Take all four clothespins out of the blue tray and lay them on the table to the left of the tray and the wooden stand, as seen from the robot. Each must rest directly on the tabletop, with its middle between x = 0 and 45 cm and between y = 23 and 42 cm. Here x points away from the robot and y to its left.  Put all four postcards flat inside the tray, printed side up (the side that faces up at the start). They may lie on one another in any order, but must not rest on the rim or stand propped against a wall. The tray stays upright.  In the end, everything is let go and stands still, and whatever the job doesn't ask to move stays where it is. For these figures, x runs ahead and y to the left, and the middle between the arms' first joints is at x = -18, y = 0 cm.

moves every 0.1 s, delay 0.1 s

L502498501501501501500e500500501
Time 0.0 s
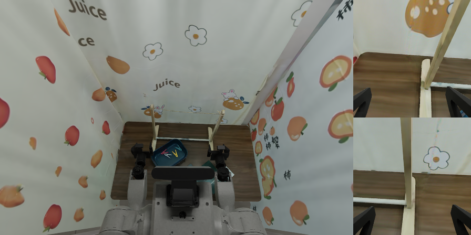C562 R566790347500534594600500500089e561781189 L445787350500533594600498500089e451781191

L508494504502504503500e499501503
L516489509505508505500e497503506
L525483513507513508500e496504510
L535479515509517511500e494506514
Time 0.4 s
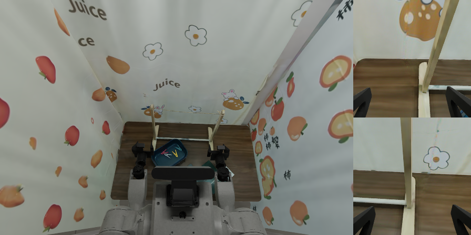C562 R566790347500534594600500500089e561781189 L448784352505529595600503493089e450782192

L541478514510520514500e492506516
L547479511510523517500e491506517
L550484508509525520500e490507520
L551490504508527523500e490507521
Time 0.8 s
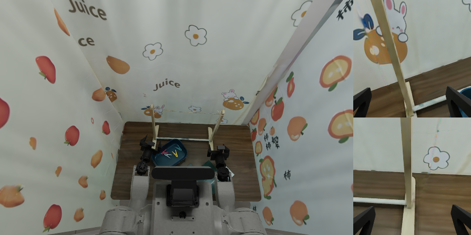C562 R566790347500534594600500500089e561781189 L465776356529520594590527467089e448784198

L551497499506528526500e490507523
L547506494504528529500e489506523
L540513491502527530500e489506524
L530521489500526532500e488505524
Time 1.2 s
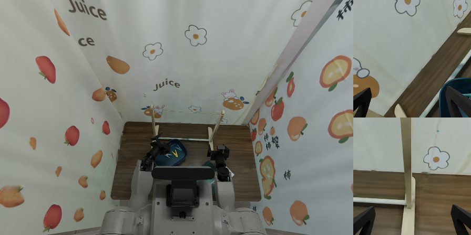C562 R566790347500534594600500500089e561781189 L485776354554530579555559440089e444786206

L518526489499523533500e489505524
L507528490498521534500e489504523
L497529490496517533500e490503521
L489526492496514531500e490503520
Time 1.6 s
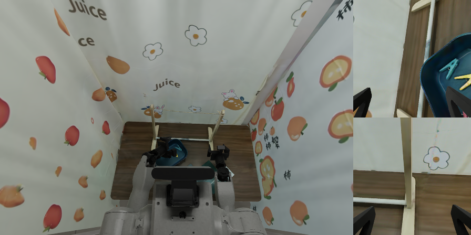C562 R566790347500534594600500500089e561781189 L492787348556559559502570429089e441788214

L483521494496511529500e491502518
L480517496496509526500e493501516
L481512498497506521500e494501514
L485508500497504515500e496501510
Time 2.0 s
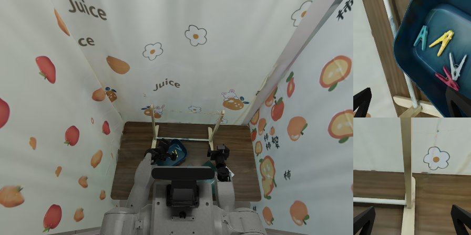C562 R566790347500534594600500500089e561781189 L485796346536580548465560428089e438789220

L491505499498502509500e497500507
L497501501499501504500e499500504
hold
hold
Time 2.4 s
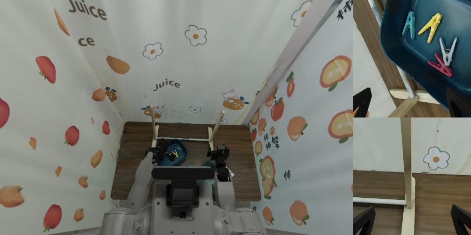C562 R566790347500534594600500500089e561781189 L482798345528584546457554427089e437789222

hold
L502501500
hold
hold
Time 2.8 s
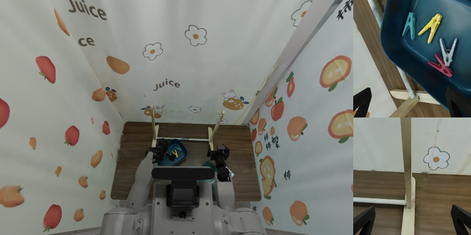C562 R566790347500534594600500500089e561781189 L482798346528585545457553427089e437789223

hold
hold
L516511495501514499460
L532522490502527498460
L534532488499531501463
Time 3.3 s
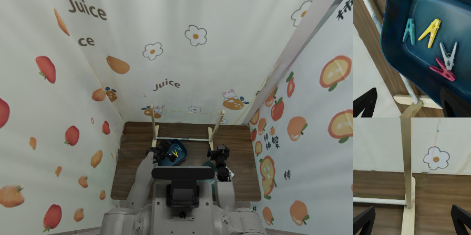C562 R566790347500534594600500500089e561781189 L487800344534584543448555434065e435789224

L525535490496527506483
L519537495491520514500
L514539498486515521500
L509522503492508514500
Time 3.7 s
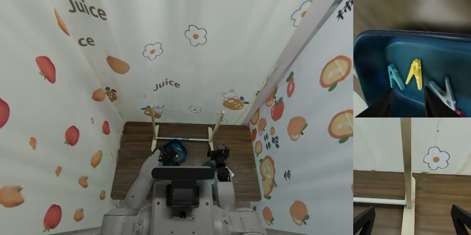C562 R566790347500534594600500500089e561781189 L497816338534592520422539452037e429788231

L506502508499502503500
L500496504
L497501500
L498501500
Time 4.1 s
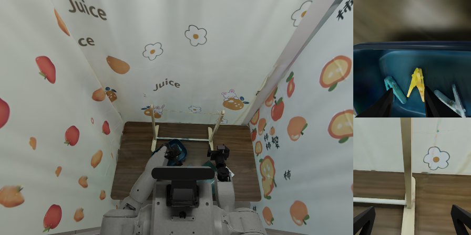C562 R566790347500534594600500500089e561781189 L500818340528595515417532455037e432789239

L498501500
hold
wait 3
L500503500498500503500
L500506500497500506500
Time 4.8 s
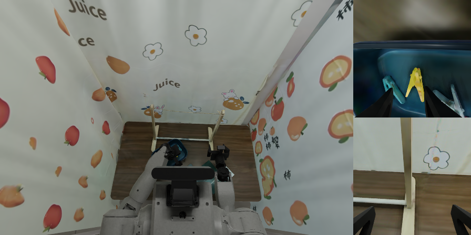C562 R566790347500534594600500500089e561781189 L500819340528595515417532454037e432789238

L501507500496500507500
L505504502497500506500e498498518
L504503502497500504500e493497518
L502503503498501503500
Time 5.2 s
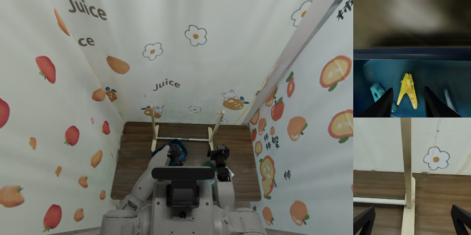C562 R566790347500534594600500500089e561781189 L500822339518598509414521453037e433788242

L495505505499500504500
L500507502499500504500
L503506500e491497512
L503505500e487496512
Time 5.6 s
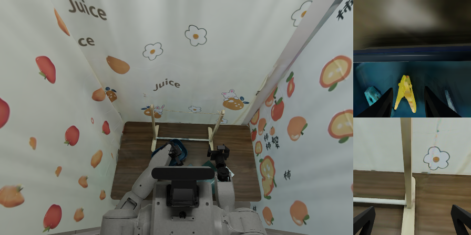C562 R566790347500534594600500500089e561781189 L499825339513599507413515452037e432788246

L500505503
L495505505
L500500500
L500500500
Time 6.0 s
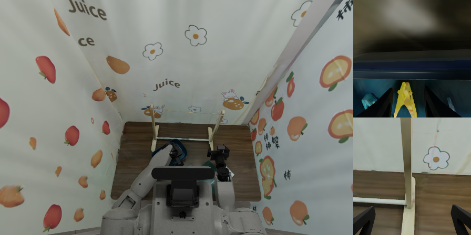C562 R566790347500534594600500500089e561781189 L499827339513599507413515453037e429787248

hold
hold
L502499501500500500471
L502499501500500500471
L501500500500500500483
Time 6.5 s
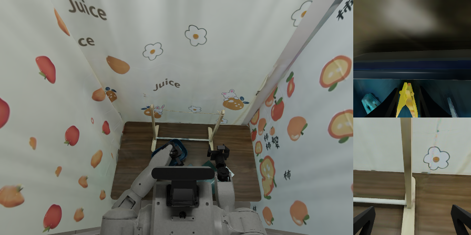C562 R566790347500534594600500500089e561781189 L499827339513599507413515453020e429787248

L500500500500500500494
L501499500500500500494
L501500500500500500494
L499484500507494490490
L497468499513488480490
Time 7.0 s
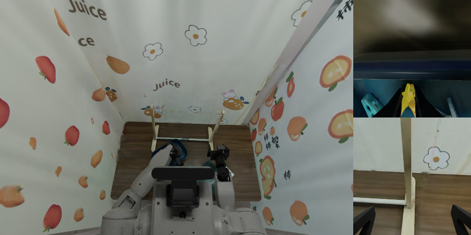C562 R566790347500534594600500500089e561781189 L500826340515598509414518452015e428787246

L487460491514481481490
L480466481510478487490
L478470477507475491490
L488481481503484495490
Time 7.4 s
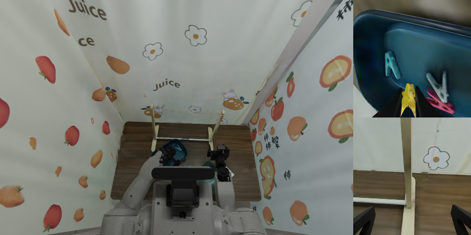C562 R566790347500534594600500500089e561781189 L494813341530590531433543439015e423786232

L482482481502481497490
L472486480502477497490
L473490480502482498490
L472501472499484499490
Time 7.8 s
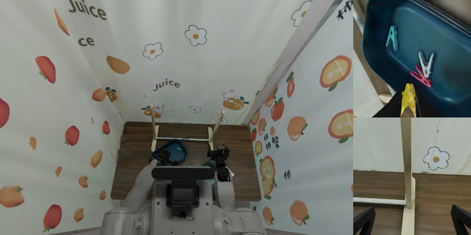C562 R566790347500534594600500500089e561781189 L485803335524586545457551425015e424785217

L477502479499487500490
L467500479500483500490
L478503481499488499490
L467505476498484500490
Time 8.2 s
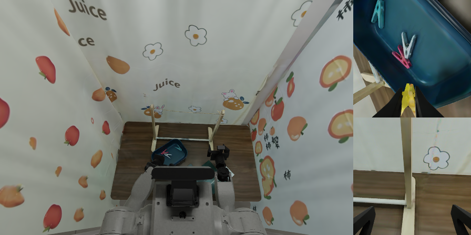C562 R566790347500534594600500500089e561781189 L473803327514586549476551417015e424782202

L476503480498488500490
L467513476497486500490
L461526469494484499490
L451537465491481499490
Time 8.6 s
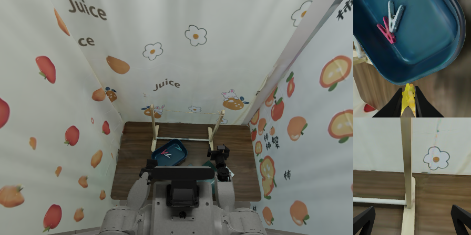C562 R566790347500534594600500500089e561781189 L460805320504587549493550413015e426778191

L455545462488483499490
L467541471488488499490
L475533480490491499490
L489523490492496499490
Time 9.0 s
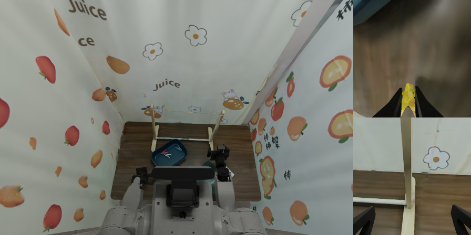C562 R566790347500534594600500500089e561781189 L443821308495593536512536408015e428773181

L496517496494498499490
L501508500497500499490
L502502501
L502500500
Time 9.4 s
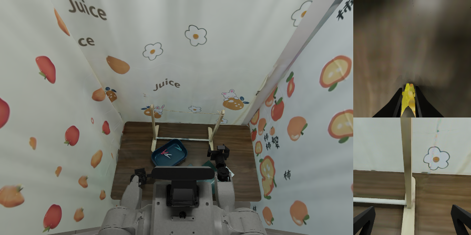C562 R566790347500534594600500500089e561781189 L440827306495595529515530406015e428774182

hold
hold
L502500498
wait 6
L502490499505500500516
L503479498509501501516
L514473506511505501513
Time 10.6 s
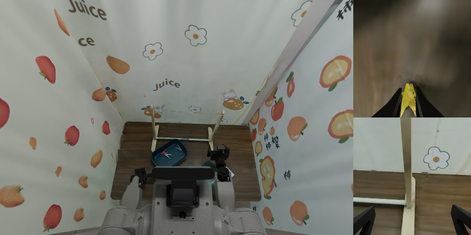C562 R566790347500534594600500500089e561781189 L441824307495594534514534407022e429774182

L523473517510508500500
L534470535512512499500
L537468546512514498500
L540470550511516498500
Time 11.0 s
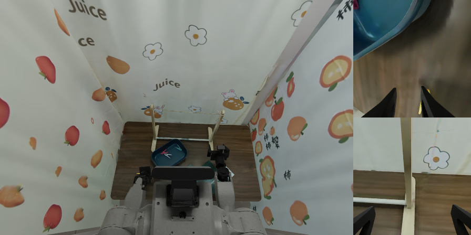C562 R566790347500534594600500500089e561781189 L453814313502589546504546411029e429774182

L541472551510516498500
L540481547507515498500
L525492532503509499500
L524496531502509499500
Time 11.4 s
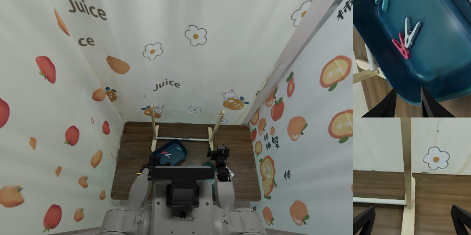C562 R566790347500534594600500500089e561781189 L468805328515583554489555417029e428781197

L518498522501507500500
L527499527500510499500
L518498523500507499500
L526499530500509498500
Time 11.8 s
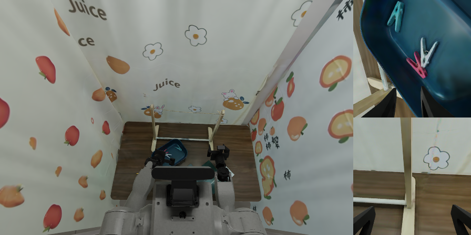C562 R566790347500534594600500500089e561781189 L478805338523583551479556420029e430785210

L520499524500507499500
L524507524495508501500
L514508519495505502500
L519513522493507502500
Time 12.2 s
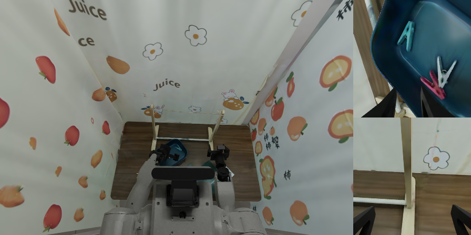C562 R566790347500534594600500500089e561781189 L487807346529585545471552420029e433788223

L514509518495505501500
L517521519488506504500
L518532521482507506500
L514525517486505505500
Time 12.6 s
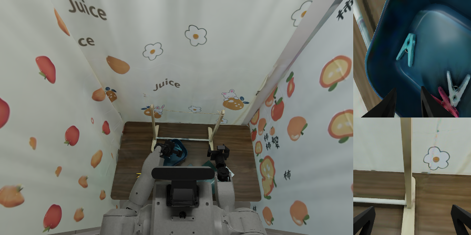C562 R566790347500534594600500500089e561781189 L493814351528591530462539416029e437789235

L508506515496502502500e508499523
L501497507
L497501500
L498502500
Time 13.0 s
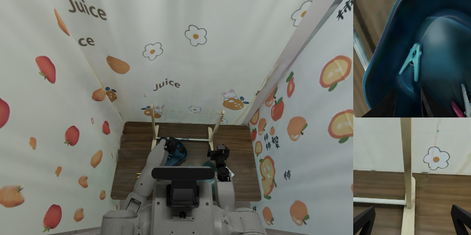C562 R566790347500534594600500500089e561781189 L497817355527594522458532415029e441789245

L498502500
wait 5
L501503500498500500490
L501506500497500501490
L502507501497500502494
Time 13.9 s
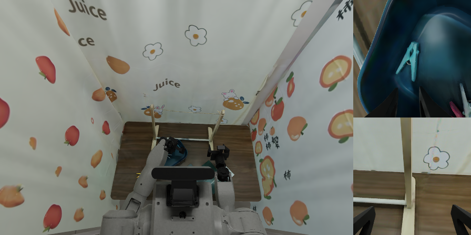C562 R566790347500534594600500500089e561781189 L496819355526594521458530414022e440789245

L503505502497499502500
L504504503497499501500
L504504503497499501500e495498512
L503505502e492498510
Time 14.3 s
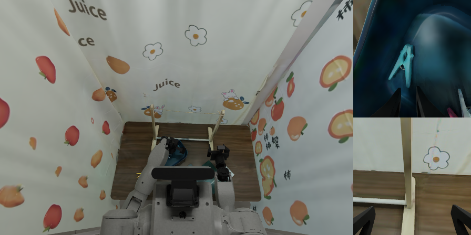C562 R566790347500534594600500500089e561781189 L497822354524596516458525413018e441789247

L500505503
L496506505
L499507504
L501506503
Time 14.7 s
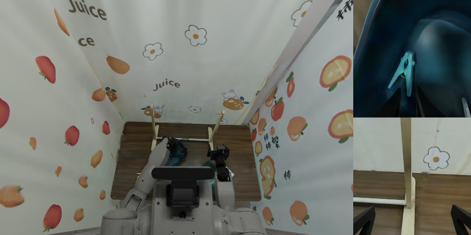C562 R566790347500534594600500500089e561781189 L499825355524596515457524413018e440789249

L500503502e493498506
Le493498506
L499499502
L497498504
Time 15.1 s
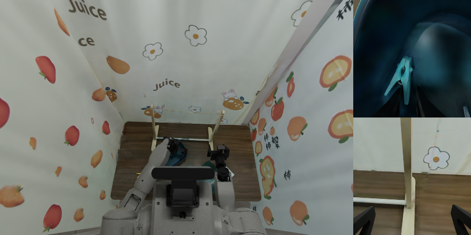C562 R566790347500534594600500500089e561781189 L499827354524596514457524413018e438788250

L499498503
L500499502
hold
hold
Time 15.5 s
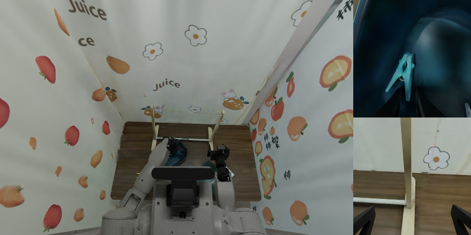C562 R566790347500534594600500500089e561781189 L499827355523596515457524413018e438788250

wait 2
L500500500499500500482
L500500500499500500482
L500500500500500500493
L500500499500500500496
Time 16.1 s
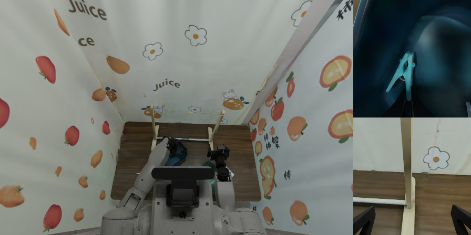C562 R566790347500534594600500500089e561781189 L498827355523596515457524413005e438788250

L500500499500500500495
L500500500500500500496
L496483499508490497496
L492467497517480495496
L486460494518473496495
L485465491512472497496
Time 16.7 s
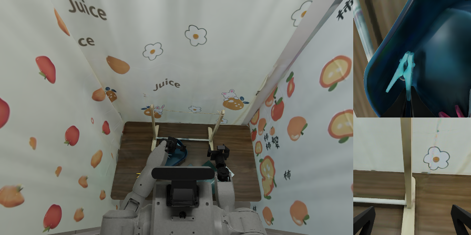C562 R566790347500534594600500500089e561781189 L496819358523592530472536411005e438789245

L480467497509471497496
L473466502508470498496
L457477498505471499496
L446489491502473500496
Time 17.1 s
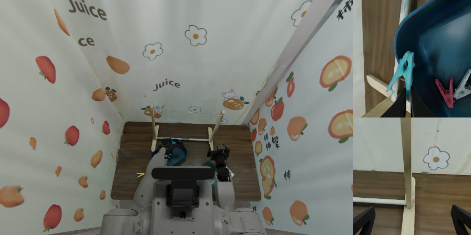C562 R566790347500534594600500500089e561781189 L484805357506586551514550414005e443790231

L437502485499475500496
L435508482498477500496e522498471
L441519477496482497496e528497468
L449530471494485495496e527496468
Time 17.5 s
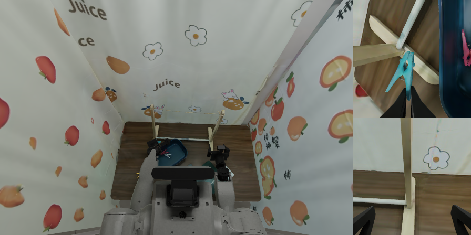C562 R566790347500534594600500500089e561781189 L458804353488586550542550424005e446790223

L457540466492488493496
L456542467492490495496
L461539474492492495496
L472534479492495494496
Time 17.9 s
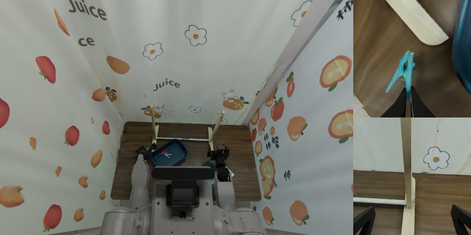C562 R566790347500534594600500500089e561781189 L439818342487591540558539429005e452788214

L489525489494498495496e504500500
L497517497496500497496e505501505
L501508500
L502502501
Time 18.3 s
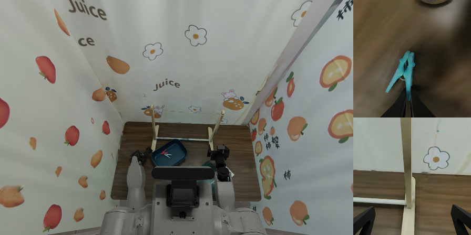C562 R566790347500534594600500500089e561781189 L433827337490594532563531428005e451788212

hold
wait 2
L503489497497499504515
L505478494493497509515
L519466497495503508513
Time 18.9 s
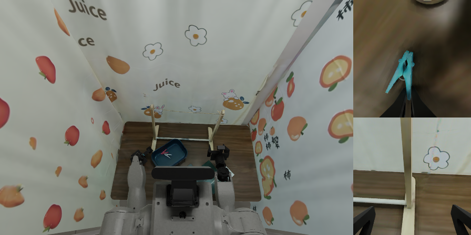C562 R566790347500534594600500500089e561781189 L434826336488595527563529428012e452788213

L525458504500509504500e509501508
L535455504502515500500e514501506
L547455504503518497500
L552465503503523496500
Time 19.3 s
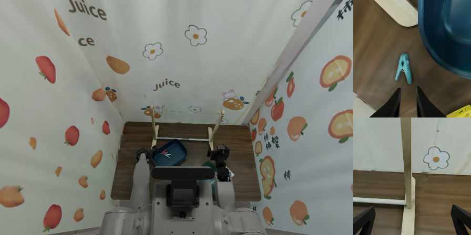C562 R566790347500534594600500500089e561781189 L442813335484595527553531421019e452789216

L541474503503525498500
L534487501502529498500
L535495500501532498500
L534500499501532498500
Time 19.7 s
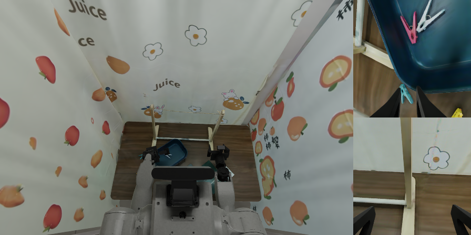C562 R566790347500534594600500500089e561781189 L465802335505595532518530406019e448789218

L532502500501531499500
L529514500500530499500
L525525501501530499500
L520539500500528499500e464496511
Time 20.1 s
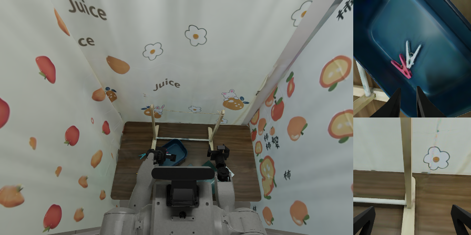C562 R566790347500534594600500500089e561781189 L480805335521594527477532408019e439789221

L517547498499527500500e463495513
L505532499499516502500
L496510503500505502500
L498497503
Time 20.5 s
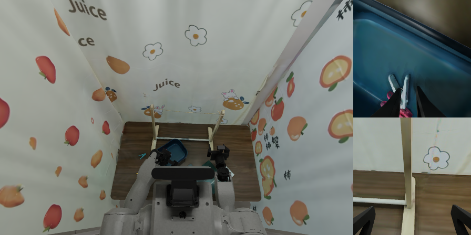C562 R566790347500534594600500500089e561781189 L485820333528594518451530418019e429788224

L500497502
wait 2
L501502502
L502504503
L502506505
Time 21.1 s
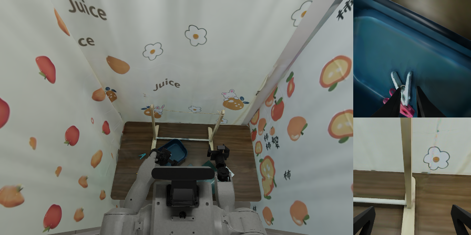C562 R566790347500534594600500500089e561781189 L485819334528594519451531419019e429788225

L503507504
L503505503e494499504
L503505503e493499505
L502506504
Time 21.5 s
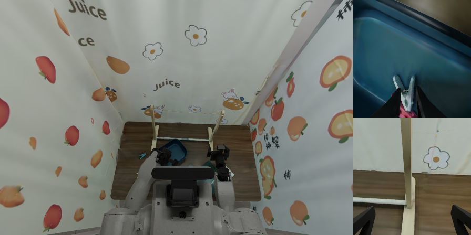C562 R566790347500534594600500500089e561781189 L487821335529594519451531419019e429788226

L499507504
L501507503
L501507502
L501508502
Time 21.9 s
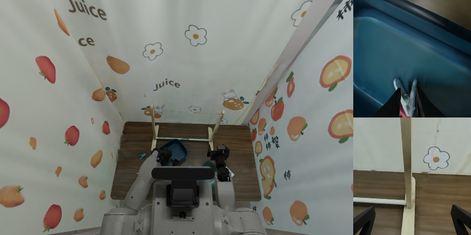C562 R566790347500534594600500500089e561781189 L487823337529594519451531419019e429788227

L501508501
L502507501
L501504501
L501502501e496499502
